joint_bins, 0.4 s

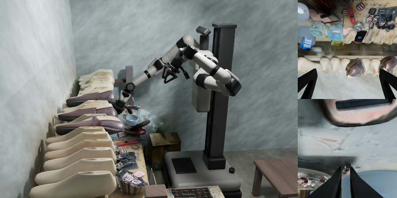R joints -44 14 -54 -44 -106 -28 -19, 592 -157 15, 50 0 -87, -2 100 -1, 12. L joints 51 84 116 -134 27 -68 -92, 276 247 407, 57 -3 -82, 2 100 -2, 89. Camera 512 1806 859, -9 -94 -34, -100 9 0

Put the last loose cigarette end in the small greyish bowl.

128 127 129 130 127 128 128 8 128 128 128 128 128 128 128 253
